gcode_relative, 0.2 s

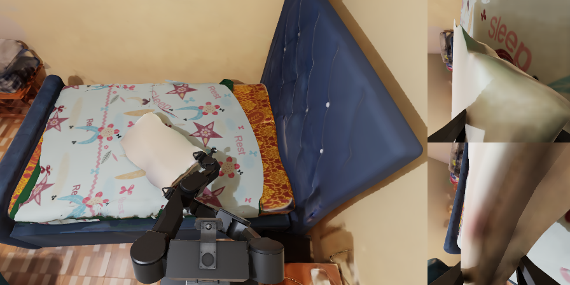R 411 266 118, 55 76 -34, 14 -49 -86, 37. L 643 107 114, 57 70 -43, -15 -42 -89, 58. Camera -114 -18 1393, 56 1 -83, 2 -100 1

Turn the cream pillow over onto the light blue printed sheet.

T1 G91 G1 X0.3 Y-0.1 Z-0.6 A0.3 B-0.2 C0.0 S13.0
T2 G91 G1 X0.0 Y0.0 Z0.0 A0.0 B0.0 C0.0 S20.4
